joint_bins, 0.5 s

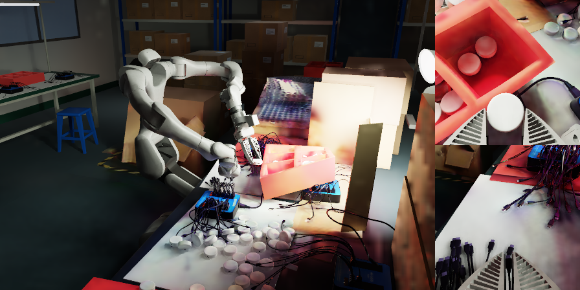R joints -9 -50 -112 -84 45 12 51, 422 -7 41, -19 74 -65, 97 26 1, 8. L joints -2 40 95 -113 -133 31 60, 549 -23 157, 46 -23 -86, -43 -90 1, 47. Camera 952 -1672 845, -32 88 -34, 94 34 0

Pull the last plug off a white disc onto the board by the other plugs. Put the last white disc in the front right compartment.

127 137 132 128 112 133 147 0 106 82 151 178 99 81 137 5
